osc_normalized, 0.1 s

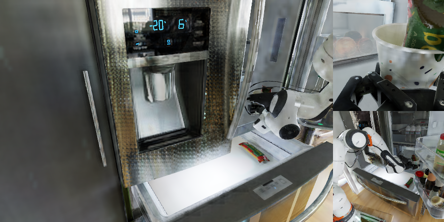R 622 -441 75, 62 -77 -11, -77 -63 10, 75. Camera 270 553 500, 66 -62 -43, -69 -72 -3

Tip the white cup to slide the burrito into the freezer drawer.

[-0.039, 0.084, 0.001, -0.038, 0.097, 0.039, -0.70]
